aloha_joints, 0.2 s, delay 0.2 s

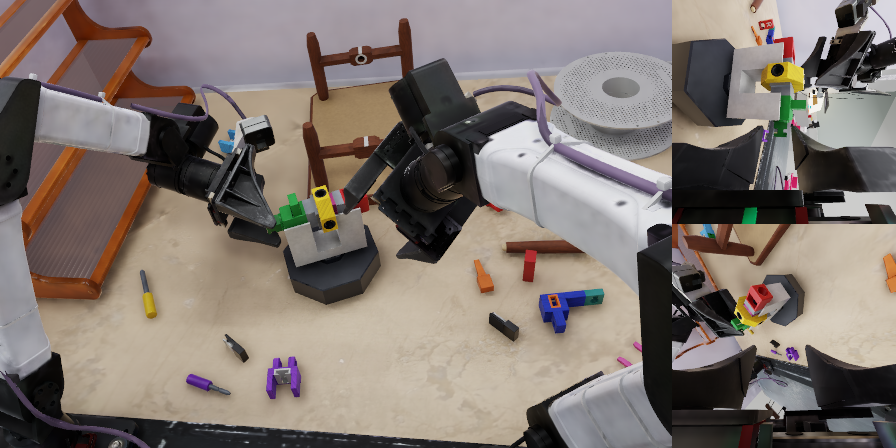R joints 32 68 51 -33 -6 63, 237 -94 158, 47 42 -77, -32 -73 -60, 77. L joints -15 115 68 -33 79 0, 274 60 115, -23 -96 -19, -22 -14 97, 45. Camera -250 -196 701, 65 21 -73, 14 -98 -16
[-0.255, 2.000, 1.190, -0.568, 1.375, 0.000, 0.51, 0.566, 1.186, 0.883, -0.575, -0.102, 1.103, 0.87]

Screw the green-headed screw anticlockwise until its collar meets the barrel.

[-0.316, 1.573, 0.836, -0.002, 1.017, -0.075, 0.52, 0.566, 1.186, 0.883, -0.575, -0.102, 1.103, 0.86]
